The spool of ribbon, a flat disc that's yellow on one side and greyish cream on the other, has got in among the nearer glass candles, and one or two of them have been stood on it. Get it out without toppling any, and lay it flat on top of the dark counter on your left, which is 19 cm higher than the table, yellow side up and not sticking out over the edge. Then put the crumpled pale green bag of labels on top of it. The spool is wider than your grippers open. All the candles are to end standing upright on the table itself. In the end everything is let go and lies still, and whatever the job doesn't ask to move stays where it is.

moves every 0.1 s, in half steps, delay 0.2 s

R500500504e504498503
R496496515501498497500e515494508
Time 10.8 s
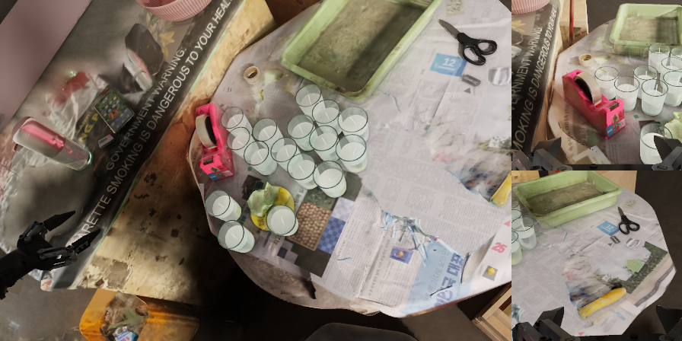C557 R570641276480560577597500526090e550607138 L352637308541559570586502448090e336605166

R489494532501494497500e530486516
R482492549503490496500e547478528
R474492564504488494500e557474539
R468494576502488495500e567468550
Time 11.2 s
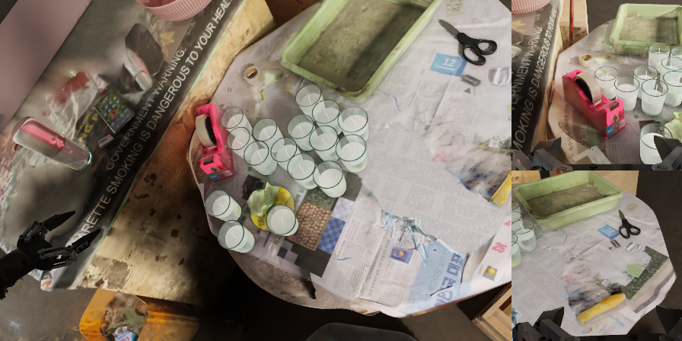C557 R568639282478560577596497529090e555605142 L352637308541559570586502448090e336605166

R453496586502486495500e574464564
R441498593503486496500e577460576
R426504599503484496500e577458589
R411510600503482496500e576458605
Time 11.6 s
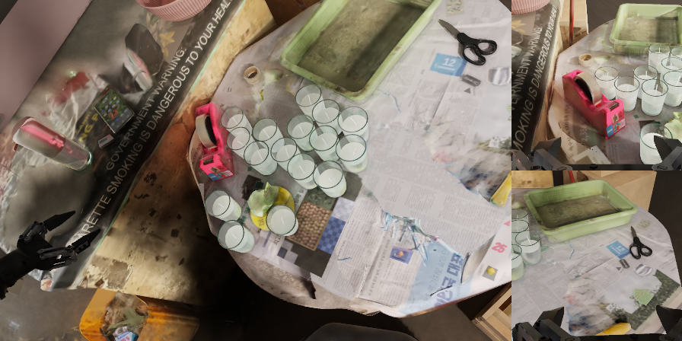C557 R560637300474558577593493537090e569598155 L352637308541559570586502448090e336605166

R396518598500484500500e570460619
R383526593498484501500e563462634
R368534585496484500500e554466645
R358544574494484501500e540472654
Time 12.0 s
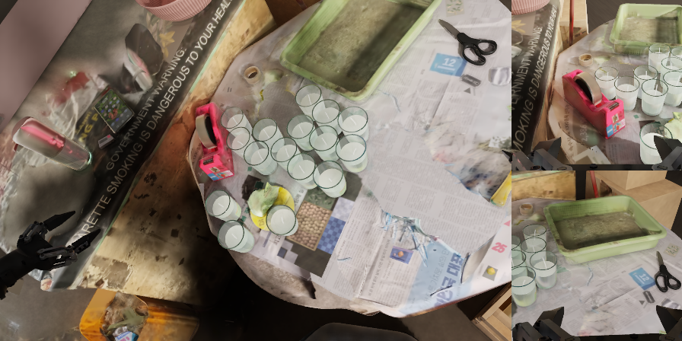C557 R539639321466557575588491547090e583590178 L352637308541559570586502448090e336605166

R347550562495486503500e525480659
R344560545492488502500e509486663
R341568525488488499500e493492664
R339572508487488500500e476500661
